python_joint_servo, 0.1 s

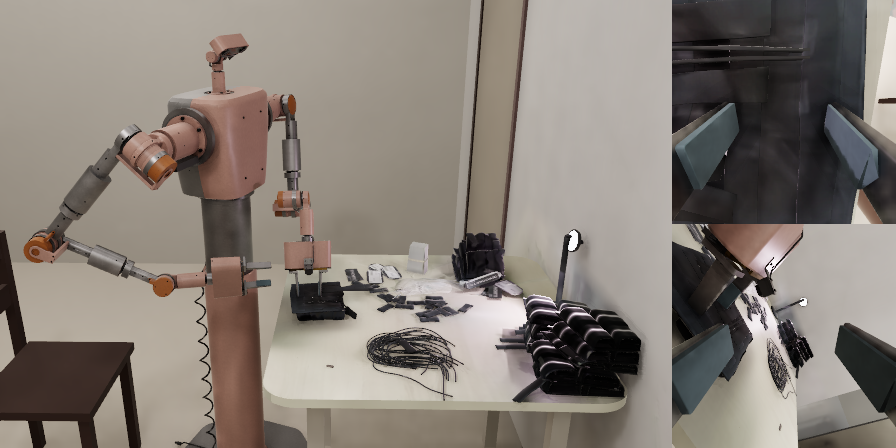R joints 51 -74 -107 -104 -15 -28 -51, 218 -163 142, 86 51 0, 20 -34 92, 70. L joints -97 -103 162 -98 0 93 -8, 305 -53 49, 15 -31 -94, -90 -43 0, 60. Camera 990 -1676 917, -32 88 -34, 94 34 0
right.servo_j([0.898, -1.284, -1.864, -1.824, -0.265, -0.489, -0.893])
right.gripper.move(0.070)
left.servo_j([-1.696, -1.800, 2.819, -1.717, 0.000, 1.625, -0.143])
left.gripper.move(0.060)

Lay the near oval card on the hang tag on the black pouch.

left.servo_j([-1.706, -1.811, 2.819, -1.739, -0.004, 1.667, -0.146])
left.gripper.move(0.061)
